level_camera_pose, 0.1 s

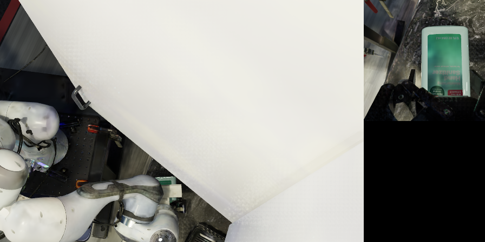R -60 1493 163, -3 91 42, 100 1 4, 86. Camera 1517, 0 96 28, 100 0 0
R485873291497591542600501504086

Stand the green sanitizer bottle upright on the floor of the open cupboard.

R486876292498590543600500504044
